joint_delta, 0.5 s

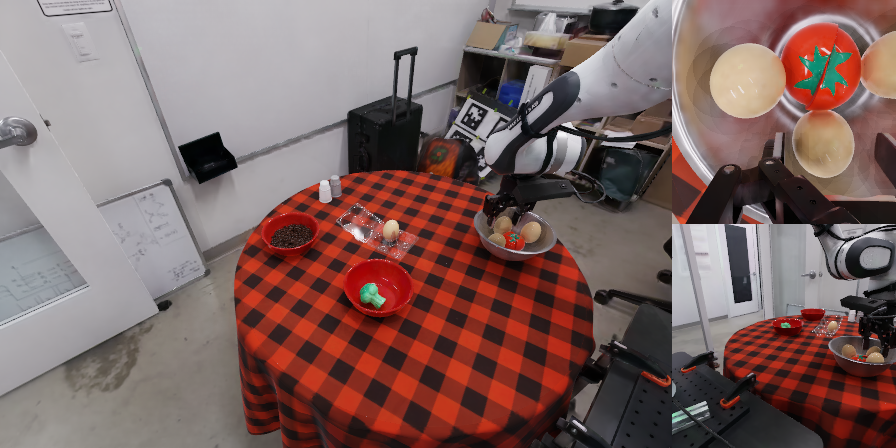R joints -9 39 -23 -111 24 145 -12, 526 -317 51, 0 1 -100, 57 82 0, 64. Camera 295 494 651, 59 -51 -63, -67 -74 -4

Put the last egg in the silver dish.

R562434468508453430573499
